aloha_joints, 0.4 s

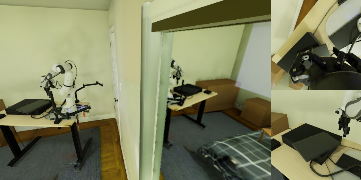R joints 157 -20 9 -157 -3 144 -59, 392 -111 175, 9 -10 -99, -74 66 -13, 84. Camera -1005 1660 999, 3 -93 -37, -100 -3 0
[2.741, -0.346, 0.164, -2.749, -0.053, 2.508, -1.029, 1.00]

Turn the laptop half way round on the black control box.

[2.580, -0.175, 0.325, -2.795, -0.081, 2.730, -0.978, 1.00]
